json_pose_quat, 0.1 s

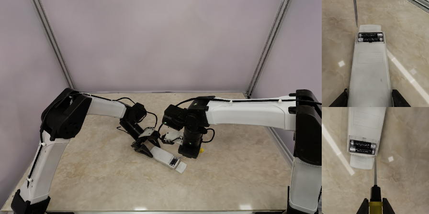R 213 -97 93, 14 -3 -99, 92 -36 14, 16. L 277 41 22, -43 -68 -59, -84 54 0, 53. Camera -166 7 644, 77 0 -64, 0 -100 -1
{"right": {"position": [0.213, -0.097, 0.093], "rotation": [0.052, 0.822, 0.565, 0.050], "gripper": 0.016}, "left": {"position": [0.277, 0.041, 0.022], "rotation": [0.395, 0.428, -0.783, 0.218], "gripper": 0.053}}

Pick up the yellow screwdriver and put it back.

{"right": {"position": [0.213, -0.095, 0.086], "rotation": [0.052, 0.815, 0.575, 0.054], "gripper": 0.000}, "left": {"rotation": [0.394, 0.428, -0.784, 0.217], "gripper": 0.012}}
